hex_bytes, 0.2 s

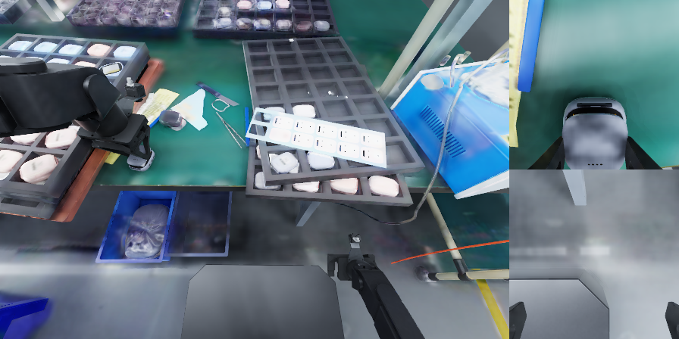R 298 761 84, 1 90 43, 100 -1 -1, 99. L -256 367 252, 0 100 0, 98 0 -19, 40. Base. Camera 399, 0 87 50, 100 1 0

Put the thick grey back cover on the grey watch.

8008008008008008000007F17F983E8087F17FAA81800800800
